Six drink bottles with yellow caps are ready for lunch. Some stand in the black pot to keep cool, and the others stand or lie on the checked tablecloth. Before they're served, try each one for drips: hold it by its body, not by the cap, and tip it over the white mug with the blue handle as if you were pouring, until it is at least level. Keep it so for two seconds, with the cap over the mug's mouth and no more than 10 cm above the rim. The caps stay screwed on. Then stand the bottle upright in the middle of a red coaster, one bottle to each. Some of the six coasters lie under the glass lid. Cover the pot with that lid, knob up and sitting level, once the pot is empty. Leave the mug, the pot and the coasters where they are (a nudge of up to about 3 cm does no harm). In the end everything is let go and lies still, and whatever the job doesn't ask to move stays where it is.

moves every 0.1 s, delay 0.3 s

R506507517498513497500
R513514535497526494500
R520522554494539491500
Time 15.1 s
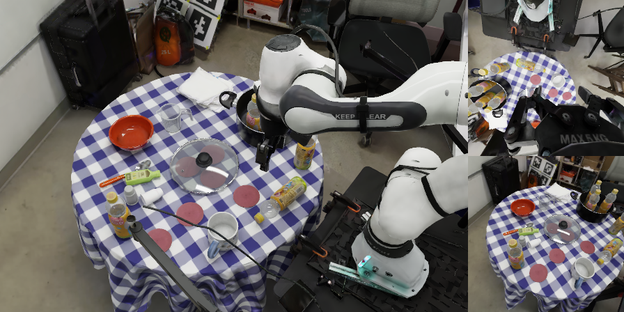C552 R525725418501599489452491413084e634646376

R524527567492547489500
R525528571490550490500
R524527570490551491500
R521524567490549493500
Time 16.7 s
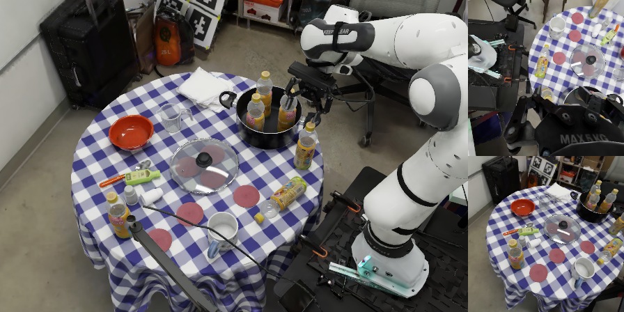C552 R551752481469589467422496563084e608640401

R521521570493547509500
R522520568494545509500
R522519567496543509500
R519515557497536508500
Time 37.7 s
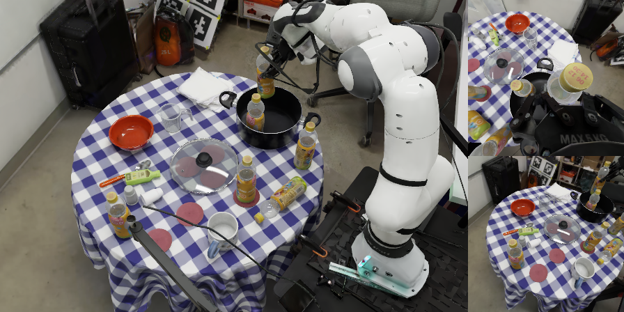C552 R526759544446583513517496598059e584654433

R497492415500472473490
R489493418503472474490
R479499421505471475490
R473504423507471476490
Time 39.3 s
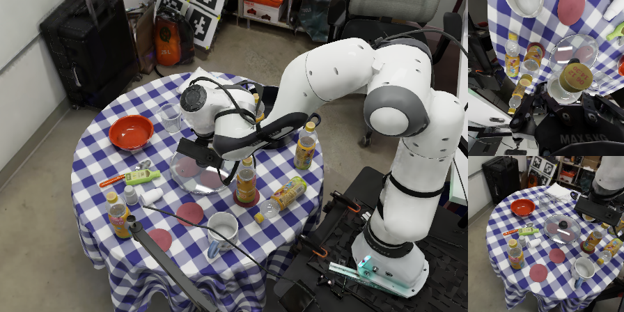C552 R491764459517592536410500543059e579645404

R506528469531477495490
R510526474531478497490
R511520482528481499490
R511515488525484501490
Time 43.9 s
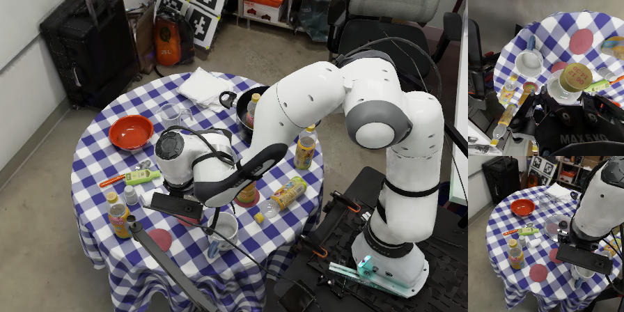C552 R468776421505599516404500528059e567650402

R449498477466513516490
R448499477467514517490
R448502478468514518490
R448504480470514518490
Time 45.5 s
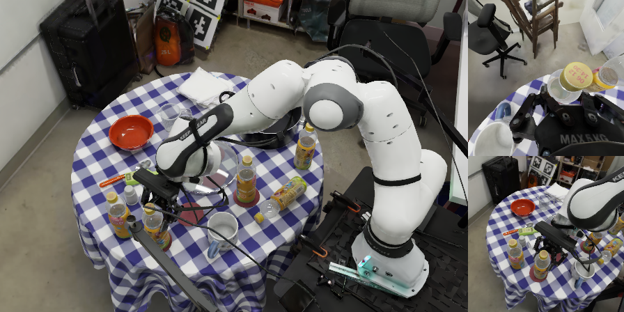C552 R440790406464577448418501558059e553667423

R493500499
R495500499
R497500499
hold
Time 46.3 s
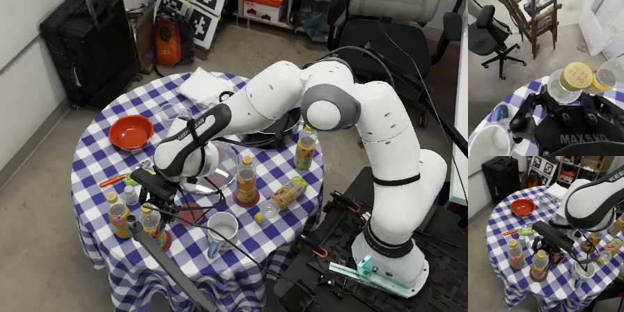C552 R438790406463577447419501558059e552669424

R500501500500501500525
R500501500500501500525
R501501500500501500519
R510484513500501500511
R520466526
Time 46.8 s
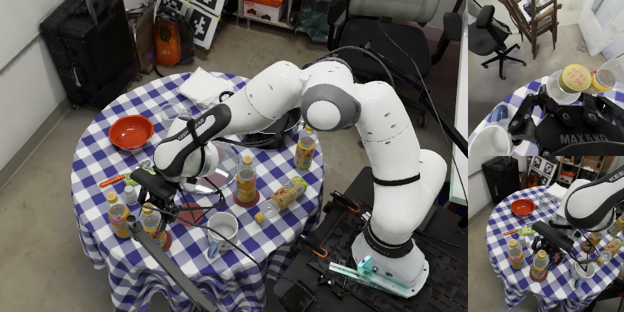C552 R438790406463577447419500558069e552669424

R534449546
R549437559
R563443573500501498500
R572456581501501498500
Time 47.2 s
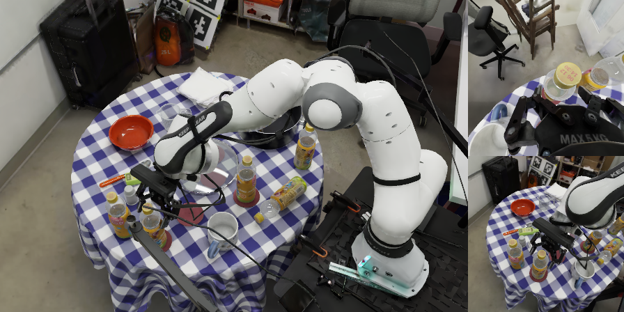C552 R437787410461576448420499559084e554667424

R575473581501502497500
R573485578501502498500
R570491573500503498500
R567491570500503498500
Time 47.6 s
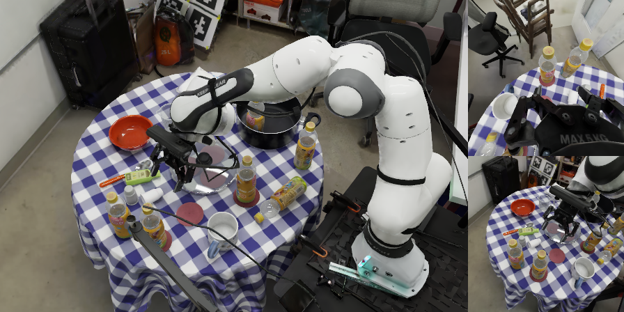C552 R449771433459576449422499562084e566658425

R566490568500503498500
R566489568500503498500
R567489568500503498500
R567488569500503498500
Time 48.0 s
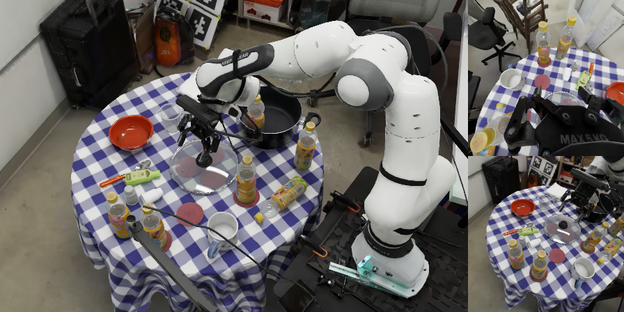C552 R467768458456576452425499567084e575654428

R566489570500504498500
R566489570499504498500
R566491569499504498500
R566494568499504498500
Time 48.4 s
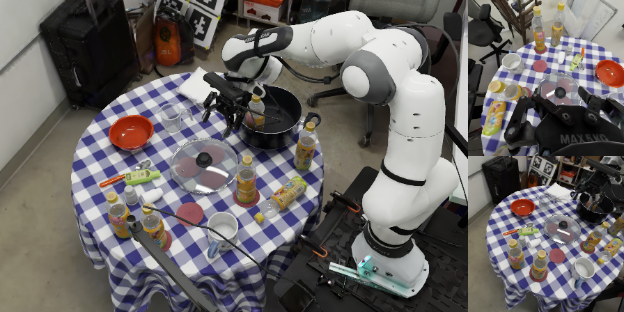C552 R484766480453576455430499572084e581654431

R567499567499504498500
R569502566499504498500
R569507561498504498500
R570509558498504498500
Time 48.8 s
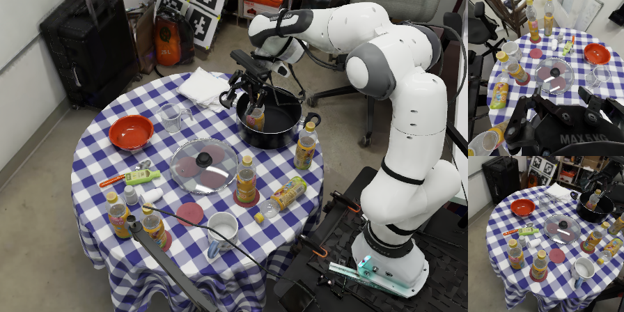C552 R503762502449576460436498577084e586655436

R561512545498503498500
R553512535498502498500
R534510518498500497500
R520506507498498497500
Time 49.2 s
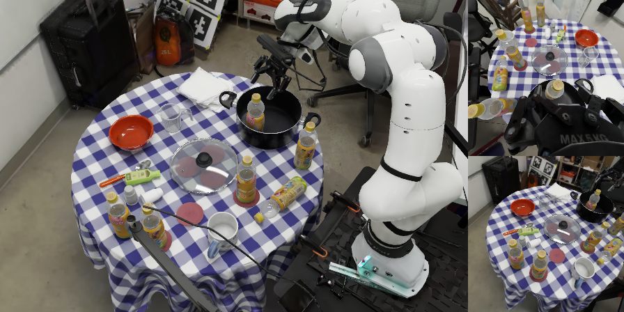C552 R523764521446576464443498582084e591658443

R510502500499497497500
R507500497499496497500
R508499496499496497500
R508500496499497497500
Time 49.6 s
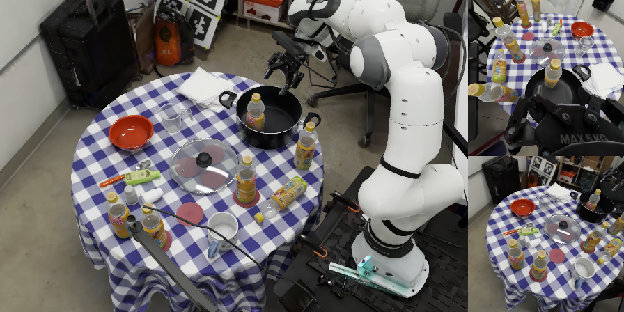C552 R532767529444576466446498584084e593661447

R507500497499498498500
R506500499
R504500500
R502500500
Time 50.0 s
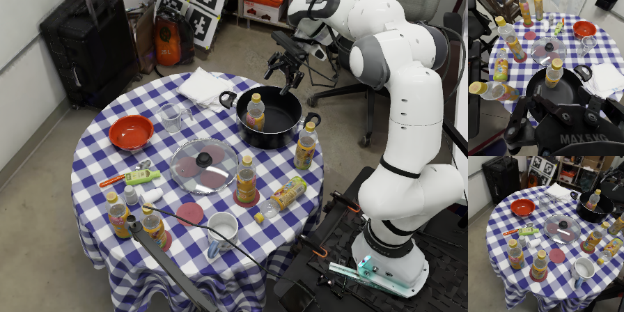C552 R532766528446576465444499583084e593661447

hold
hold
hold
hold
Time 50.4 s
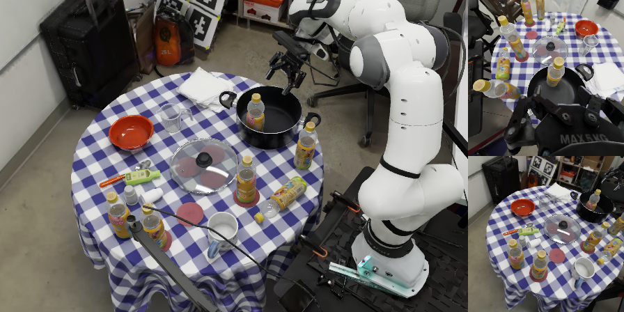C552 R534766528447577464444500583084e593661447

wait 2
R487518492
R474536483
R461555475
R452567469
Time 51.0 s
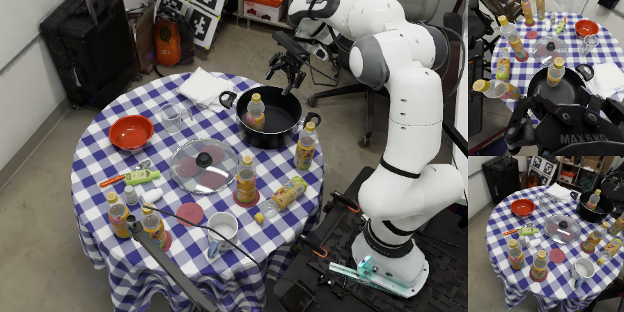C552 R534767527447577463443500582084e592662447

R457560471
R466547477
R480526487502501503500
R491510495502502503500
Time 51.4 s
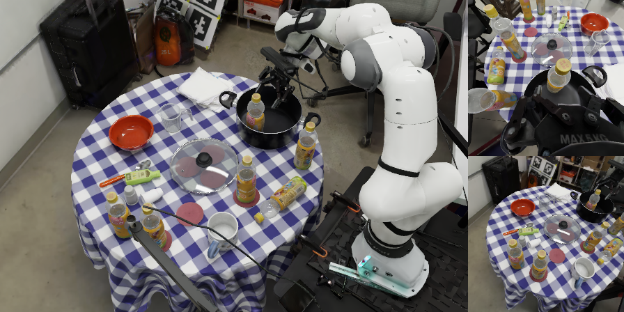C552 R524781521449577462443503582084e588665449

R496500499502502503500
R498496501502502504500
R498496500502502504500
R498496500502502503500
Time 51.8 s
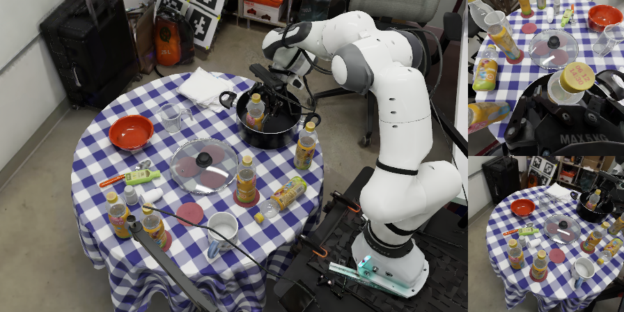C552 R517791516450577461442503581084e584669451

R498497500502502503460
R498498498501502503460
R499498496501501502460
R500498496500501501460
R500497496500500501460
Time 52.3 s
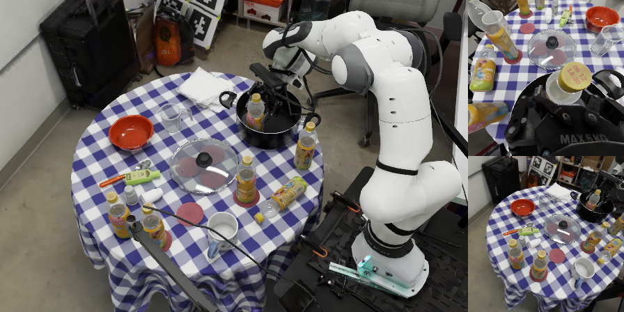C552 R517791517448577463443502582078e584669451

R500497496500500500460
R500497496500500500460
R500497497500500500460
R500497498
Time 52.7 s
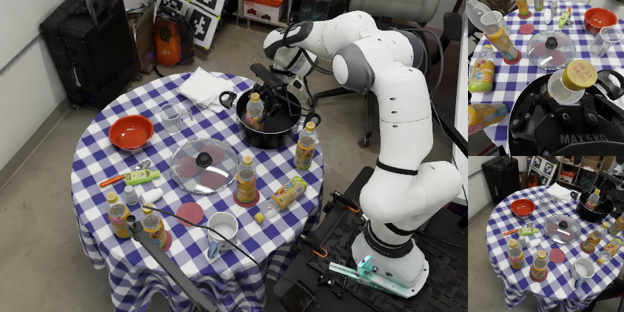C552 R517791517447577463443501582060e584668451

R501498499
R501498500
hold
hold
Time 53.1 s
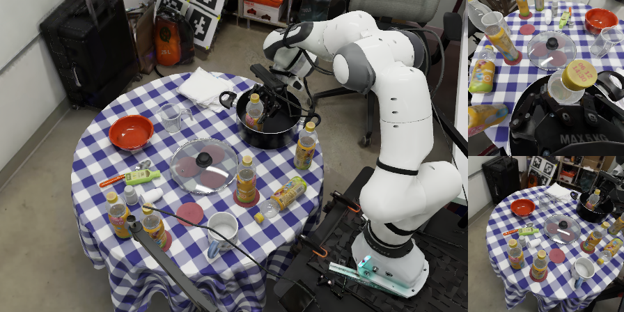C552 R517791516447576463443501582060e585668451

hold
hold
hold
R500477500
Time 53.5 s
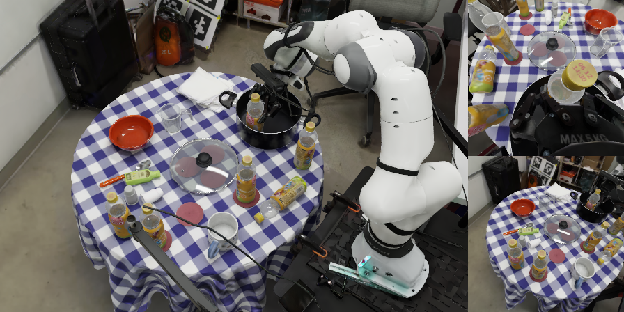C552 R517790516447577463443501583060e585667450

R500454500
R502428500502499497490
R506410497503498494490
R515417494507495487490
R521430491511492481490
R520462483515489476490
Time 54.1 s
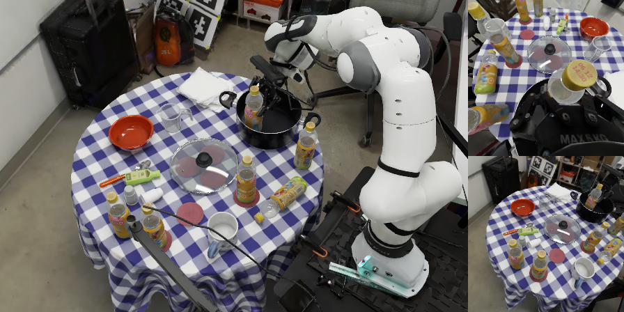C552 R516779518447577465443498582060e586663447

R515488476517488473490
R497504460520486474490
R482510450522484475490
R466509435524482477490
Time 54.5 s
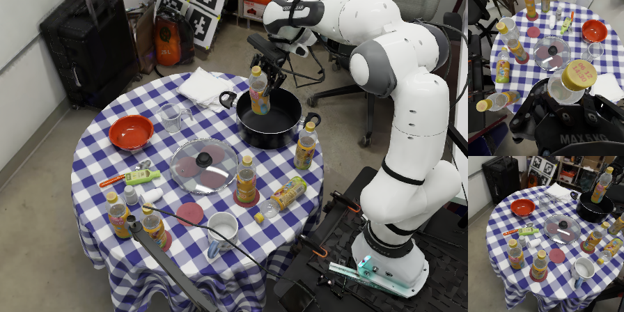C552 R520758516462588471436497576060e588653434

R457506425525480479490
R457505424526480481490
R462506427527481484490
R467508433527481486490
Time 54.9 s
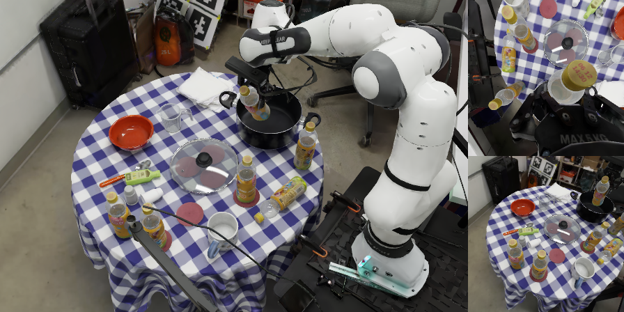C552 R513761501490599487422500563060e586648422

R470509437527481488490
R471510439528481490490
R471511440529481491490
R474513443530481493490
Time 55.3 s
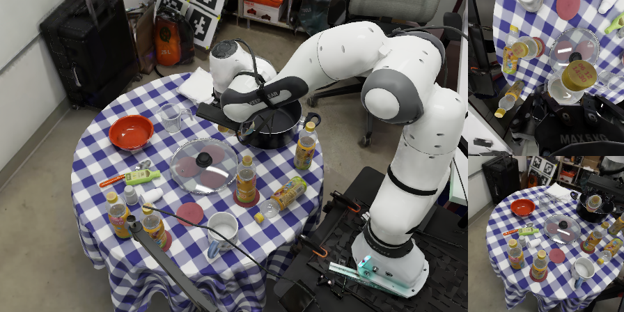C552 R499764477508599513410501545060e583645411

R477515446530481494490
R484519454532482494490
R488523460533482495490
R492527467533483497490
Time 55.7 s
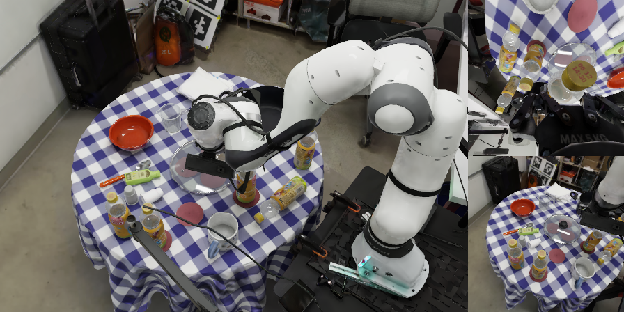C552 R491768456511590542403500524060e580645404

R495530472532483499490
R496527480527485501490
R496523486523487502490
R494513495515492502490
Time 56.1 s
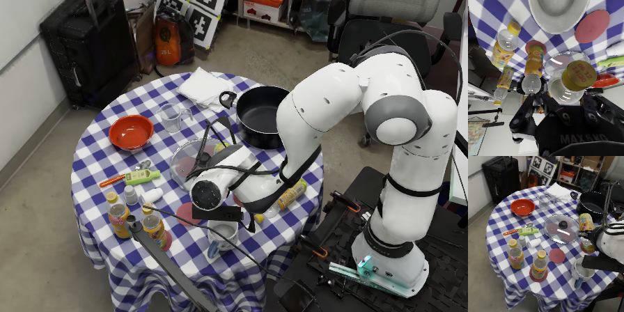C552 R490775441504572569400501505060e574647400

R492504501510496502490
R489498505506498502490
R488494506505499502490
R488494505504499502490
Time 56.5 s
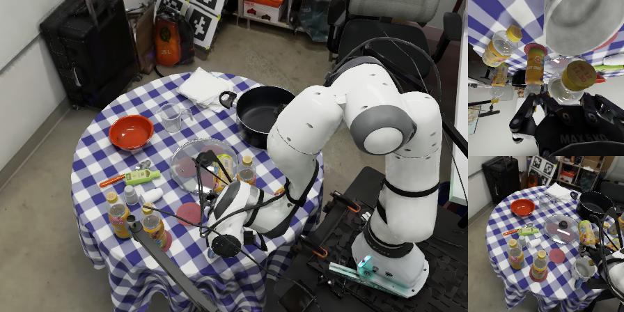C552 R493783435495558582400502493060e566651398

R488495505504499502490
R489496503503499502490
R491499502
R495501501
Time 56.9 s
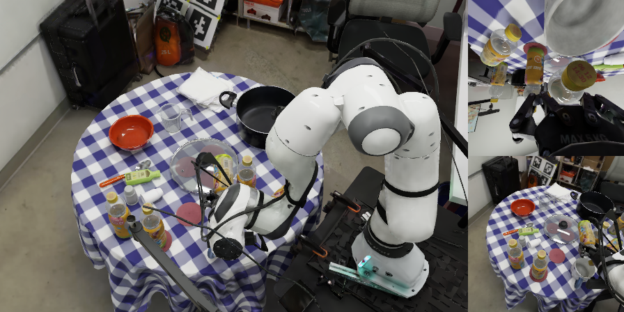C552 R492783436494555583400501492060e565651398

R497503501
R499503501
hold
hold
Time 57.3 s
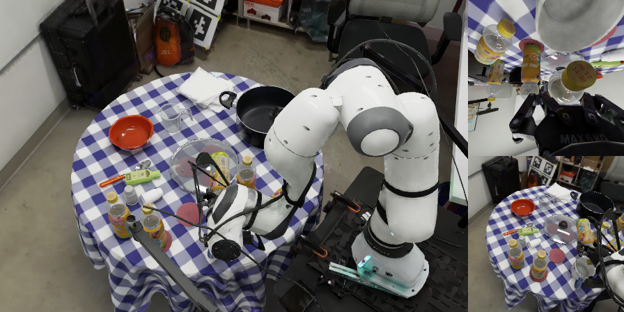C552 R490782436493554584400500491060e564652398

hold
hold
hold
hold
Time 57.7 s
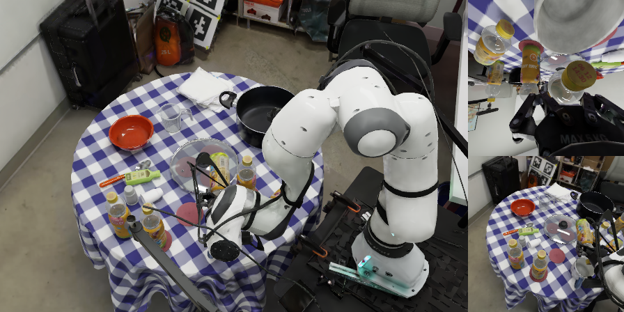C552 R490783437493553584400500492060e564652398

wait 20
R492497498488502499490
R482493495477503498490
R473488496465505497490
R465482499458506497490
R463481501457505499490
R464483501459504500490
R468489499462502500490
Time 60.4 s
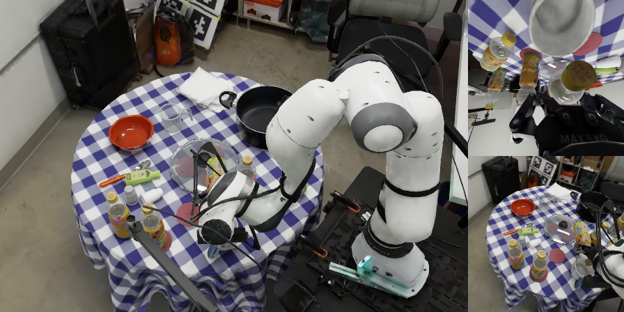C552 R486782434497571570400500495060e568650400

R471494496463501500490
R472497493464501500490
R472498493464501500490
R471500494462501501490
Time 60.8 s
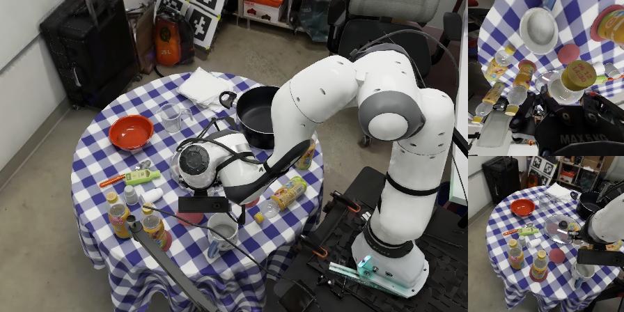C552 R478776434500593536400500500060e574647404

R471501494460500500490
R472503494457500500490
R471503494455500500490
R472505493455501501490
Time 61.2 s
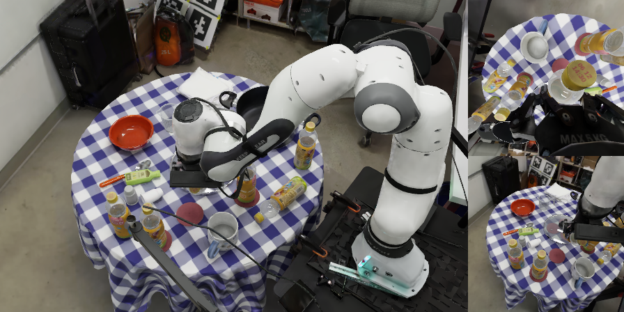C552 R473773433499600502400499501060e573648409

R472506493455501501490
R474514493460501501490
R475521494464501502490
R478535494474501502490
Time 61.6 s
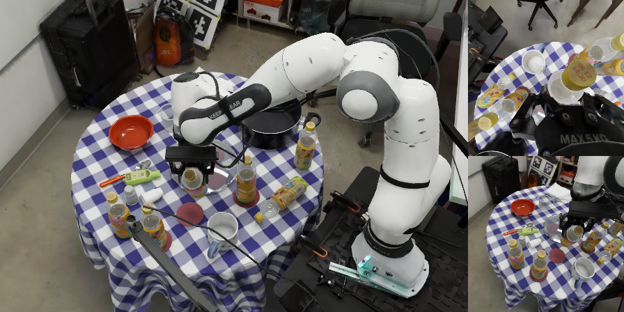C552 R470773432500593464400501502060e569654421

R481545494482501502490
R484539495490501501490
R486528495495501501490
R486513498498502502490
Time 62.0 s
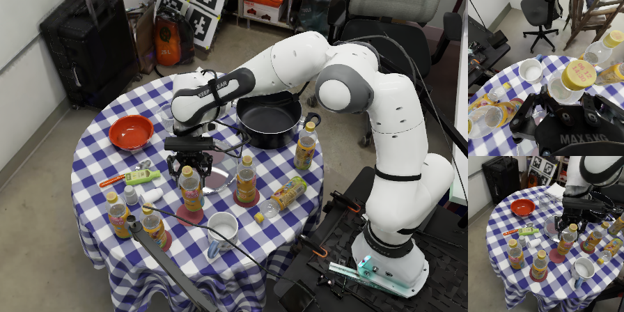C552 R467781432500580440400501502060e563665433

R487504500
R489500501
R491500501
R492500501
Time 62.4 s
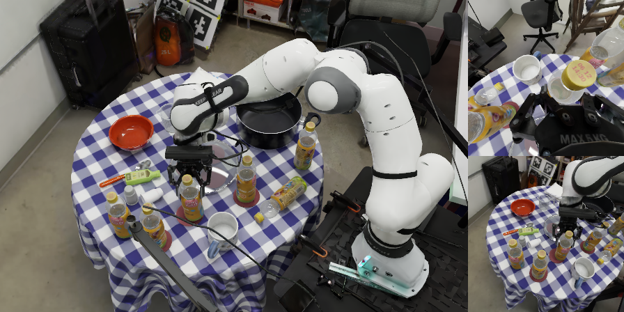C552 R466790430500577436400501501060e560671437

R492500501
R493501500
R494501499
R495502498
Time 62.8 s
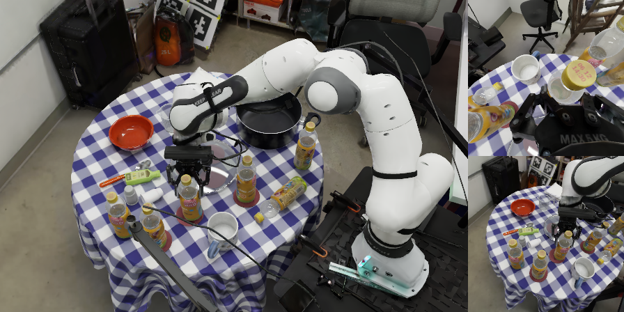C552 R465790430499577437400500501060e560671437

R497502498
R498500498
hold
R500498499
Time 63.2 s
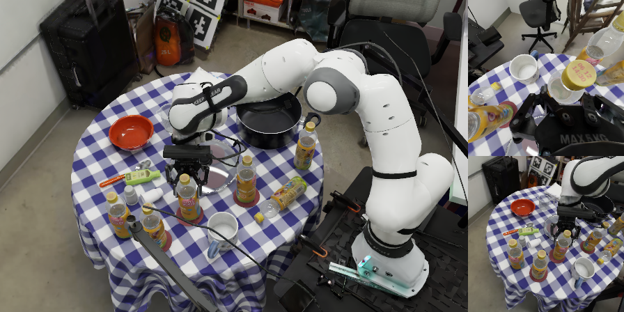C552 R464790431498577436400500502060e559672438

R501498500
R502498500
R502499500
R502499500
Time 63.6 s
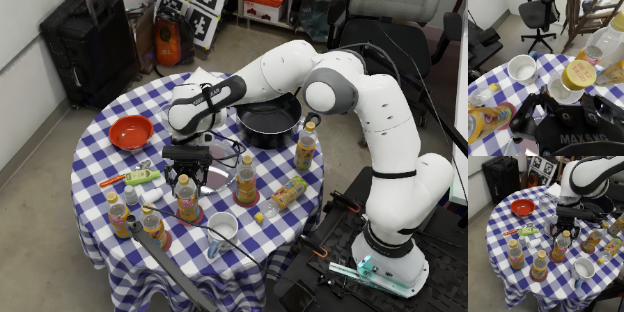C552 R463790430498576435400499503060e559673438

R502499500
R502499500
R502499500
R502500500500500499525
R502500500500500499525
R502500501500500499525
R501501501500500500519
R501484515501500500511
R502468529
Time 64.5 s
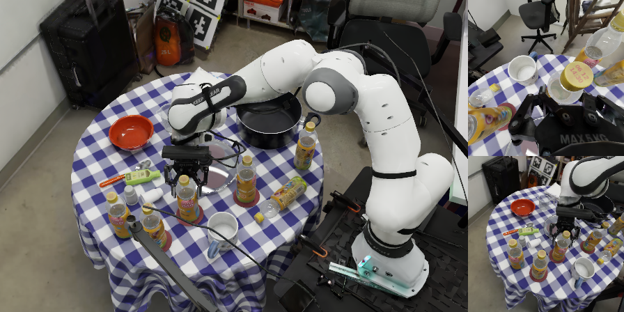C552 R464790430498576435400500503069e559673438

R503453546503499500500
R506446558505499500500
R511460565514496499500
R515477568521494499500
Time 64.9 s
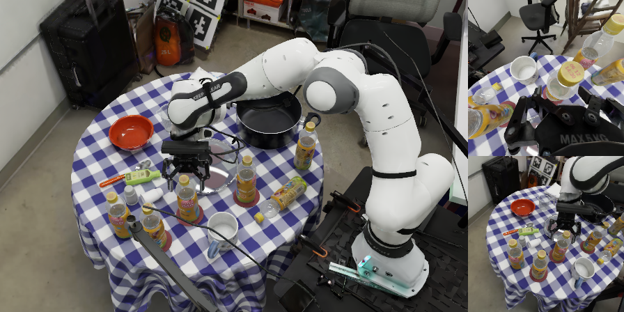C552 R463785433498576435400500503084e560672438

R519503572532491499500
R522521576540488500500
R521532575544487502500
R521535570543486503500
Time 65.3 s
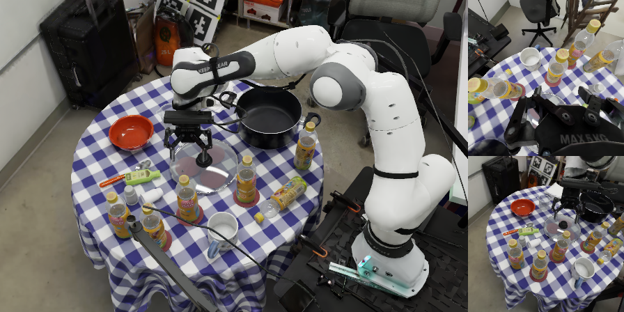C552 R466772453498583444400499501084e564668438

R520528553535487503500
R518520541527489502500
R514510524517492502500
R509503513511495501500
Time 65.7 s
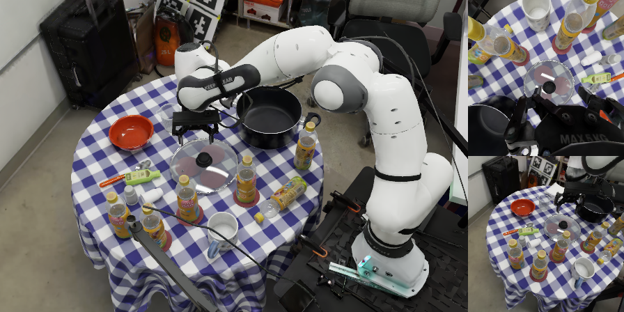C552 R470780476501598480400499491084e564665434

R506499505507496501500
R504498502505496500500
R503499500505497500500
R503500500504497500500
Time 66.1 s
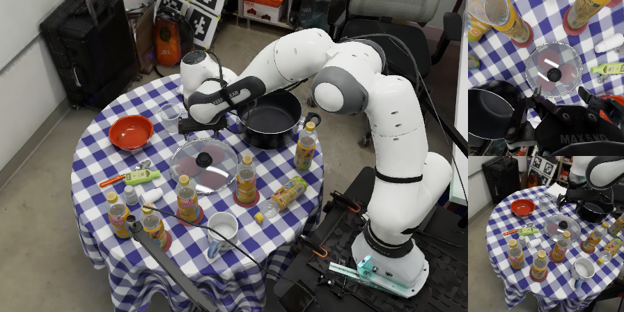C552 R473784484501600495401500486084e564663432

R503501499504497500500
R502501499
hold
hold
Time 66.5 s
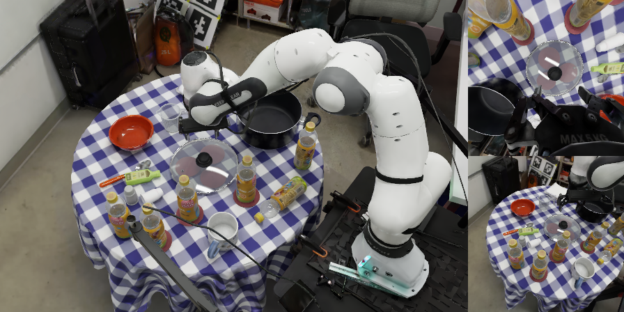C552 R474784484501600498401500484084e564663431

hold
hold
hold
hold
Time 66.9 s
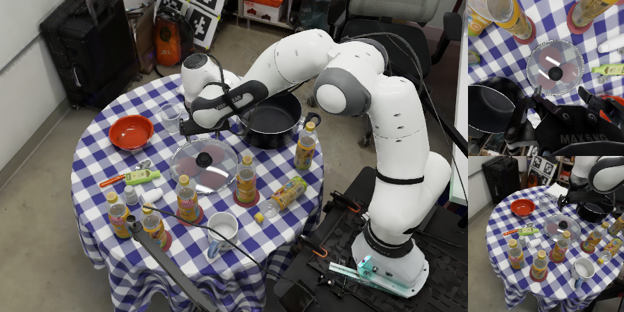C552 R475784484501600500402501482084e565662430

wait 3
R498528500
R498555500
R498575500
R497586500
R496565501
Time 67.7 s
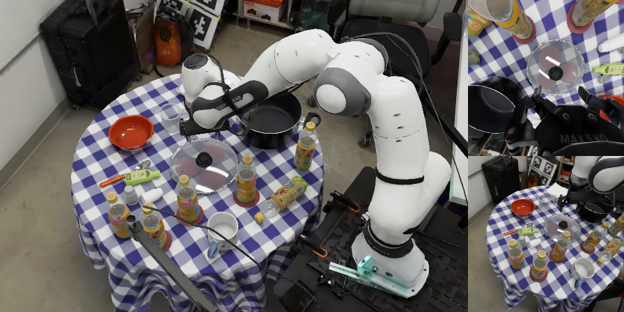C552 R475786484500600501402500482084e564663431

R494539502
R492515504
R491501506
R492498505
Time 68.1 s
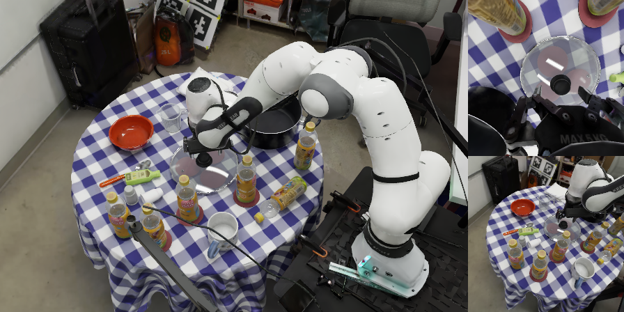C552 R476807483501600500402501482084e558671435

R495500504
R497502502
R499503501
R500504500499500499460
